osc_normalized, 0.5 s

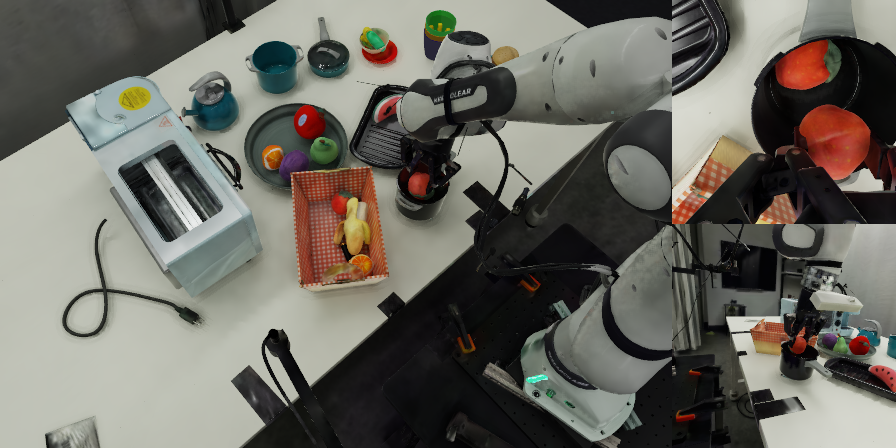R 442 -42 101, -10 24 -97, -99 -12 8, 44. Camera 113 469 1059, 35 -29 -89, -65 -76 -1

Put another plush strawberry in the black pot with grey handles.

[-0.009, 0.020, -0.091, 0.000, 0.000, 0.000, 0.90]
